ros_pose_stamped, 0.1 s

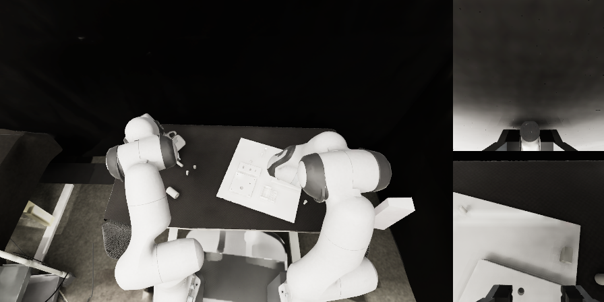R 541 -247 94, 39 -3 -92, 1 -100 4, 39. L 560 361 17, -37 -57 -73, 83 -56 1, 14. Camera -145 49 1152, 57 4 -82, 7 -100 1
right_pose: {position: {x: 0.5407, y: -0.2475, z: 0.0936}, orientation: {x: 0.980, y: 0.007, z: 0.197, w: 0.019}}
right_gripper: {position: 0.0386}
left_pose: {position: {x: 0.5596, y: 0.3606, z: 0.0171}, orientation: {x: 0.825, y: 0.432, z: -0.319, w: 0.176}}
left_gripper: {position: 0.0138}

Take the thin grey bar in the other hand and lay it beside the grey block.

right_pose: {position: {x: 0.5609, y: -0.2737, z: 0.0804}, orientation: {x: 0.973, y: -0.069, z: 0.218, w: 0.029}}
right_gripper: {position: 0.0385}
left_pose: {position: {x: 0.5591, y: 0.3657, z: 0.0182}, orientation: {x: 0.831, y: 0.425, z: -0.318, w: 0.165}}
left_gripper: {position: 0.0000}
